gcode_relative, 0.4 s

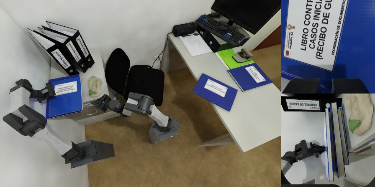R 286 153 81, 66 74 -9, -5 -7 -100, 59. L 451 486 62, 29 -19 -94, -95 -14 -27, 0. Camera -92 -87 906, 41 -12 -91, -29 -96 0

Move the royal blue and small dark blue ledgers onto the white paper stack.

T1 G91 G1 X0.0 Y0.0 Z0.0 A0.0 B0.0 C0.0 S58.7
T2 G91 G1 X-3.5 Y-22.3 Z-0.7 A-1.5 B0.3 C-0.2 S0.0
